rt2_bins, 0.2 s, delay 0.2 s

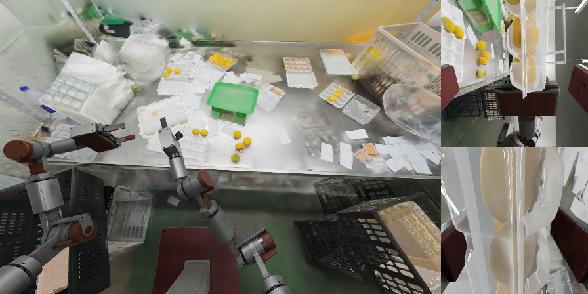R 707 55 257, 93 36 1, 1 0 -100, 53. L 681 221 247, 31 -95 -7, -6 -9 99, 84. Camera 333 -175 764, 46 -1 -89, -2 -100 0

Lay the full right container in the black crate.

0 128 128 128 128 128 128 216 128 128 128 128 129 129 1
